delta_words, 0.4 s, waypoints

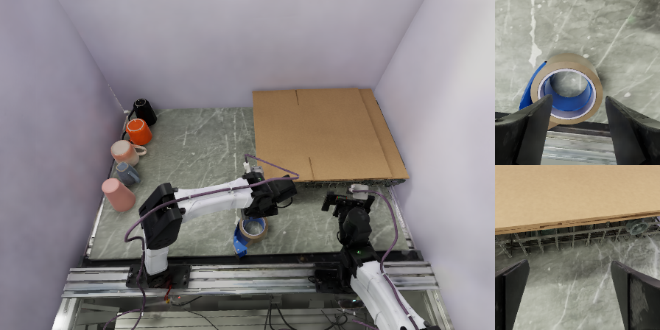R 329 843 432, 16 14 98, 99 -5 -16, 92. L 34 854 372, -5 91 42, 99 -2 16, 62. Camera 956, 0 83 55, 100 0 0

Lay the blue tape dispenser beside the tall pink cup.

R right 0 open 1 L right 24 down 10 near 6 tipaway 2 tipleft 2 close 1
